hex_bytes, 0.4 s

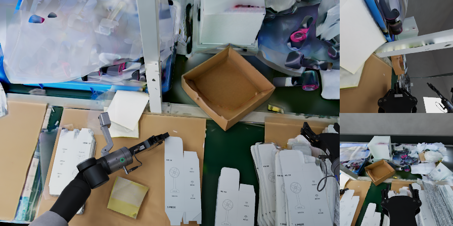R 388 811 301, 2 58 82, 100 1 -3, 70. L -12 1038 355, 83 24 51, 28 -96 0, 2. Camera 1052, 0 92 39, 100 0 0

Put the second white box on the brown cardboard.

8008008008008008000008746837C68CD7FA86CC60
